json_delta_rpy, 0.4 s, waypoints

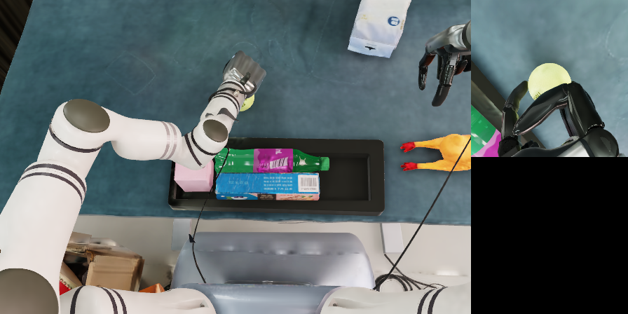R 424 -309 175, -47 43 -77, 84 -3 -54, 70, tips -20 81 132, -31 141 143, -31 76 88, -43 83 71, -60 84 59. L 527 62 45, 0 1 -100, 86 -51 0, 65, tips 28 83 128, 48 137 141, 41 79 87, 54 83 72, 65 80 56. Camera -18 -7 835, 43 9 -90, 2 -100 -9

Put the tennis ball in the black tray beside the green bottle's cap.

{"right": {"position": {"x": -0.3, "y": -0.1, "z": -0.2}, "grip": 0.72, "thumb": {"thumb_x": 0.2, "thumb_y": 0.9, "thumb_z": -0.6}, "index": {"index_x": -0.1, "index_y": -0.6, "index_z": 0.0}}, "left": {"position": {"x": -4.9, "y": -3.4, "z": 8.2}, "rotation": {"roll": 0.1, "pitch": 1.1, "yaw": -0.5}, "grip": 0.18, "thumb": {"thumb_x": 0.0, "thumb_y": -0.1, "thumb_z": 0.0}}}
